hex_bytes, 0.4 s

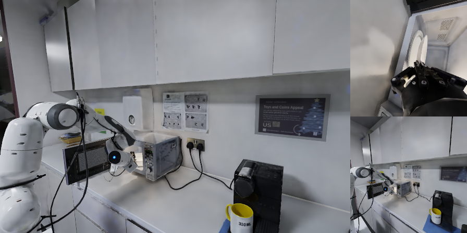R -304 481 1163, 9 45 89, 4 -89 45, 7. Camera 574, 0 13 99, 100 2 0

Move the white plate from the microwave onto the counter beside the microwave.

91573A5EF7F58987B1FFF
